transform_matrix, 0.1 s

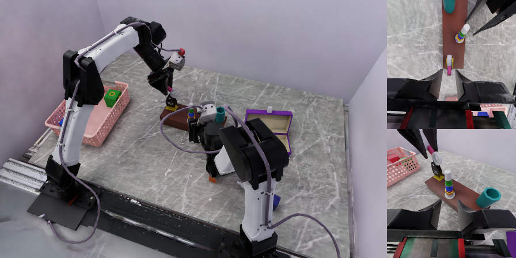R 356 -13 82, 77 62 -12, 62 -78 -2, 44. L 434 122 144, -4 -63 -78, -100 2 4, 36. Camera -211 -204 799, 59 21 -78, 33 -95 -1
right matrix: 0.110 0.623 0.774 0.356 0.061 -0.782 0.621 -0.013 0.992 -0.021 -0.124 0.082; gripper: 0.044
left matrix: 0.004 -0.999 -0.043 0.434 -0.778 0.024 -0.627 0.122 0.628 0.036 -0.778 0.144; gripper: 0.036

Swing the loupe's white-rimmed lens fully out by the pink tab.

right matrix: 0.112 0.623 0.775 0.356 0.063 -0.782 0.620 -0.013 0.992 -0.021 -0.126 0.082
left matrix: -0.016 -1.000 -0.020 0.433 -0.773 0.025 -0.633 0.120 0.634 0.005 -0.774 0.157
